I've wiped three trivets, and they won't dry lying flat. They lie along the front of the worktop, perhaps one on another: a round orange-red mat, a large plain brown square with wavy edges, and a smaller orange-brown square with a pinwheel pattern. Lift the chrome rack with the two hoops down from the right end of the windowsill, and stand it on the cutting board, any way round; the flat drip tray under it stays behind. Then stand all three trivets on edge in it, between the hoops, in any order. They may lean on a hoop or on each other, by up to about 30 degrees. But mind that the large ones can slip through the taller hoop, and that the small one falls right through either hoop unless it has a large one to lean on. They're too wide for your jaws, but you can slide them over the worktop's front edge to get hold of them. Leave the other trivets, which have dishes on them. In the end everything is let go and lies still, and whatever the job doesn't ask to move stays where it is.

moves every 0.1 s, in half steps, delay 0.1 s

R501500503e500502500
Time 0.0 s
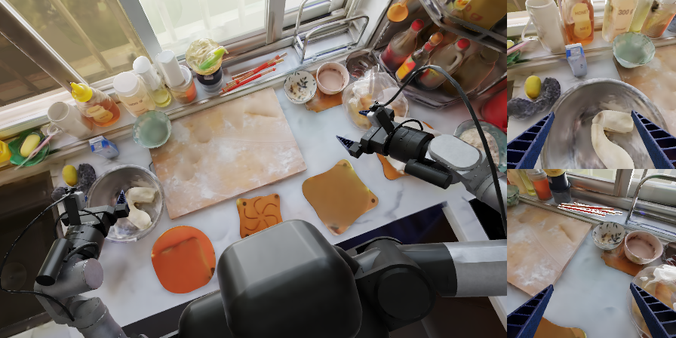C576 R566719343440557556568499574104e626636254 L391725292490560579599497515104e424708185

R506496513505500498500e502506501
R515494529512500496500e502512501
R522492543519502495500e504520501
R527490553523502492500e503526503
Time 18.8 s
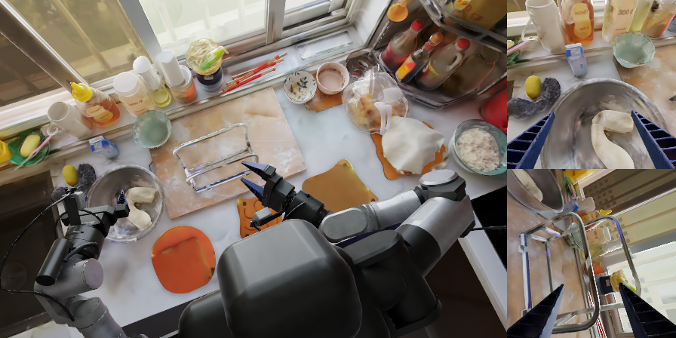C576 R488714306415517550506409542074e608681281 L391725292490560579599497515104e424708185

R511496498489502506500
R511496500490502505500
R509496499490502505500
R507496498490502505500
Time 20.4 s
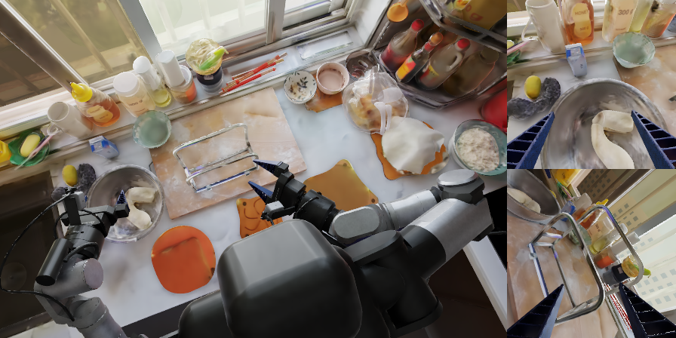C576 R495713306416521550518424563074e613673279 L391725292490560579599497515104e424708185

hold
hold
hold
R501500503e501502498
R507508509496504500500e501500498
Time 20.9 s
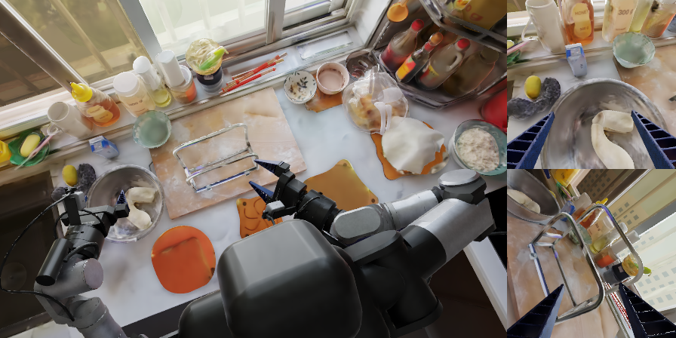C576 R495713306416522550519425563074e613673279 L391725292490560579599497515104e424708185

R516518521493510497500e501500498
R525528531489514496500e503498499
R532534538485516494500e503494497
R543544544483520494500e506492496
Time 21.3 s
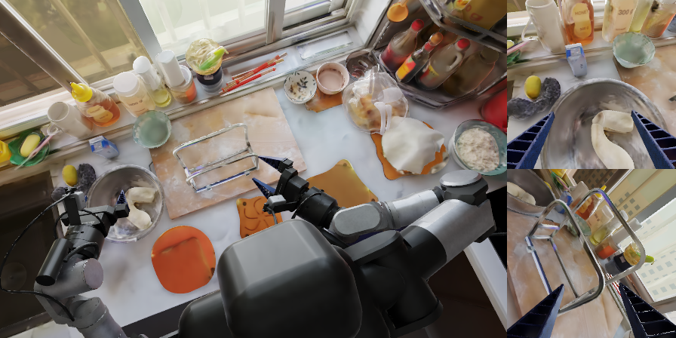C576 R500719311422529555523431568074e614672278 L391725292490560579599497515104e424708185

R549546551481524493500e506494496
R559552553478528491500e507492494
R567552554477530493500e508490495
R574556552472532494500e508488495
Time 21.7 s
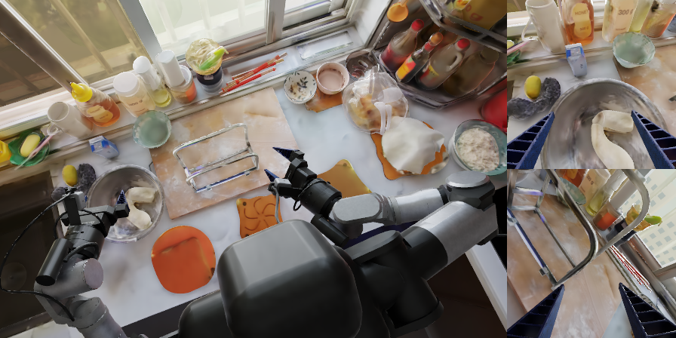C576 R510728320433540562532440573074e615671277 L391725292490560579599497515104e424708185

R581554550472536494500e508488495
R586550548472538494500e508488495
R591550541472540496500e508486495
R593544536471542497500e508486495
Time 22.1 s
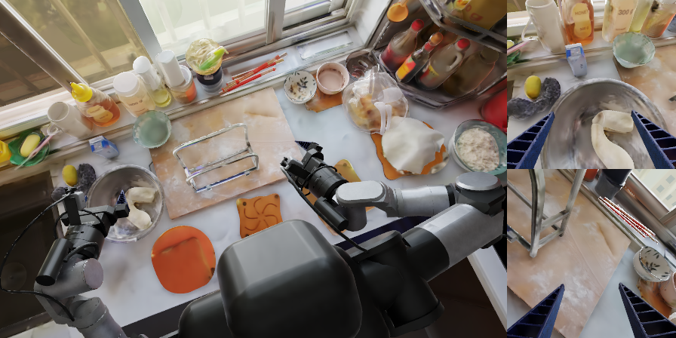C576 R527740329452557567550455574074e617668276 L391725292490560579599497515104e424708185

R593542525471542497500e508486495
R591536520472544500500e507486494
R588532510472544500500e507484494
R582526504474542501500e506484496
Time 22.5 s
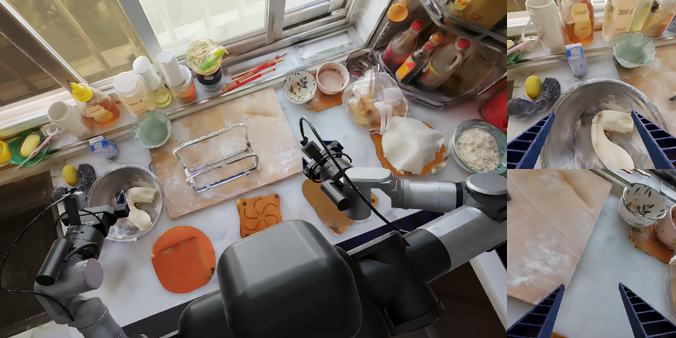C576 R546749333474573563572472563074e618665275 L391725292490560579599497515104e424708185

R574522498473542503500e507484494
R567516493473540503500e506484496
R559510491477538504500e506484496
R552506488478536507500e507484494
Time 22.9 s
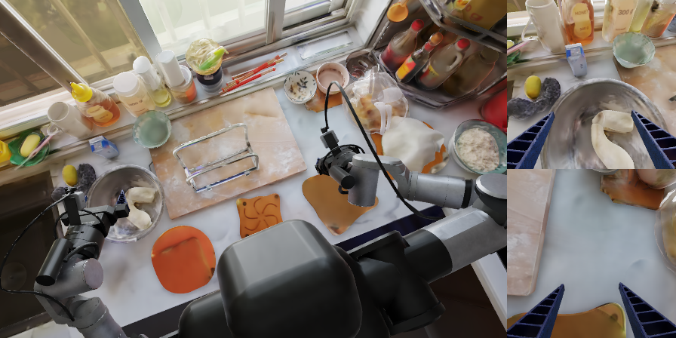C576 R561754331489585552589485543074e620661274 L391725292490560579599497515104e424708185

R542504484478534507500e506486496
R534500485481532505500e503488497
R525498484483528504500e503490499
R520496486485524505500e503490497
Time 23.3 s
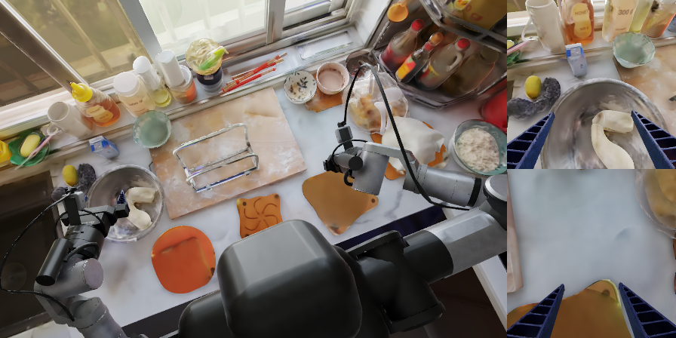C576 R569754326497592538598496519074e621658273 L391725292490560579599497515104e424708185

R515496489488520504500e503490497
R514496491492516503500e503492497
R509496493494510504500e503492497
R506498496495506502500e500496500
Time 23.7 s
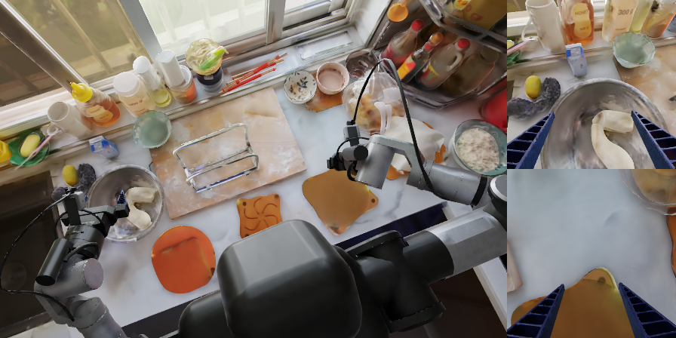C576 R571754324498595532600500509074e621657273 L391725292490560579599497515104e424708185

Re499500502
hold
hold
hold
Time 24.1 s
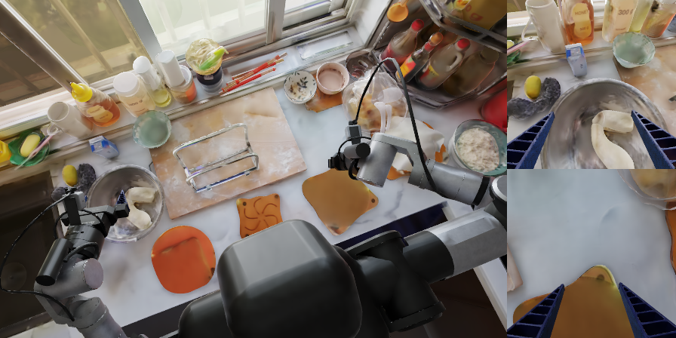C576 R572753324498595531600500507074e621657273 L391725292490560579599497515104e424708185

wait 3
R498510506
R498520512
R499524513
R501524513
R502526507
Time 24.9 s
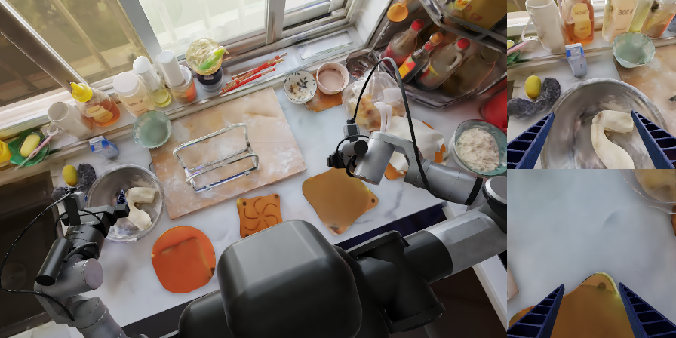C576 R571757326497595531600501507074e620661273 L391725292490560579599497515104e424708185

R502528501
R499522497
R498514499
R497506492
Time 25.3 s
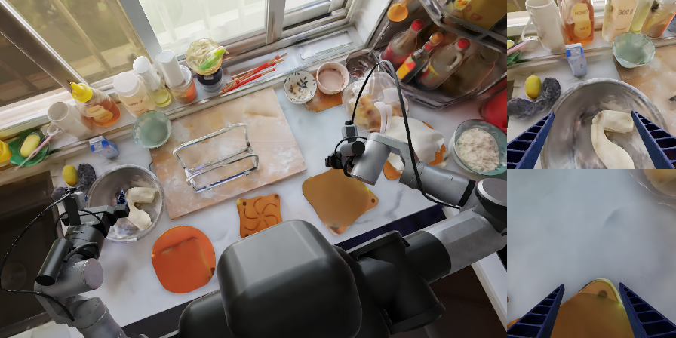C576 R571762327498595531600500507074e619665273 L391725292490560579599497515104e424708185

R496502483500498500500
R493500474500496500500
R493500474500494500500
R490502470500492500500
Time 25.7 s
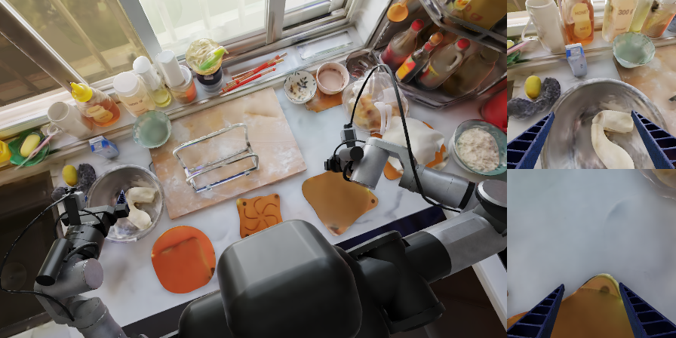C576 R571762324497595531600500508074e620665272 L391725292490560579599497515104e424708185

R486502469500492500500
R485502466497492501500
R484502468497490501500
R484502468498490499500
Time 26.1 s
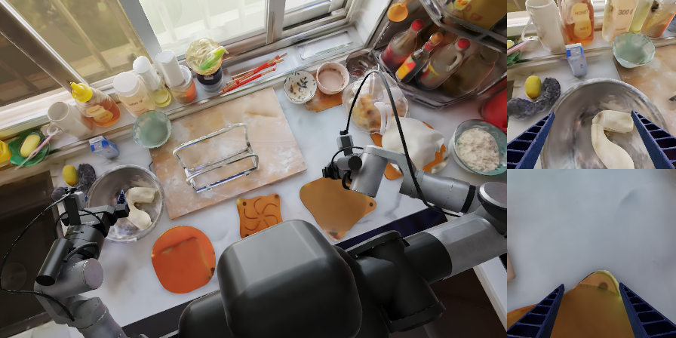C576 R568762319495595531599500514075e621665270 L391725292490560579599497515104e424708185

R484502468498490499500
R485504466497490501500
R486504465497490501500
R486504463497490501500
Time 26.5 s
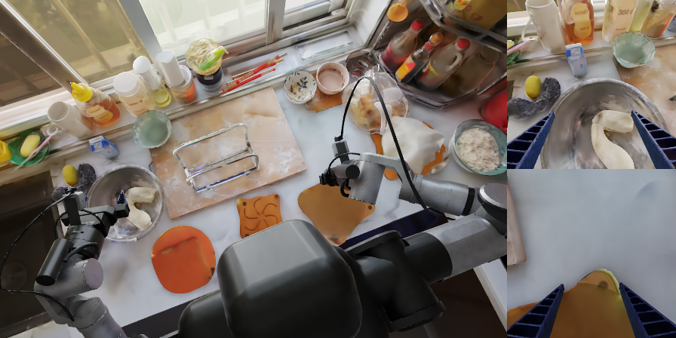C576 R565762314493595531598500521075e621665270 L391725292490560579599497515104e424708185

R488504463498490499500
R488504463498490499500
R488504463497490501500
R488504463497490501500
